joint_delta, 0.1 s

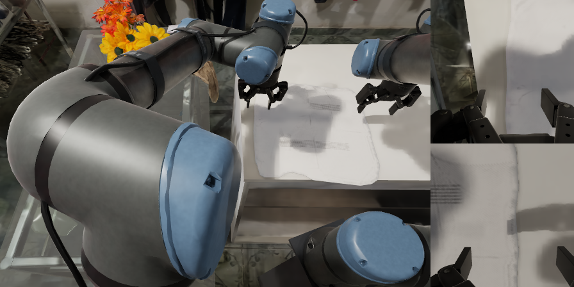R joints -118 -95 -126 -49 90 -4, 319 -626 126, 0 0 -100, -42 -91 0, 88. L joints -133 -133 -68 -69 90 -19, 465 -305 127, 0 0 -100, -42 -91 0, 60. Camera 19 -13 749, 49 -16 -85, -33 -94 -1

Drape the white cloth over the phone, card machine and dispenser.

R500495499506500500460 L500498497505499500480
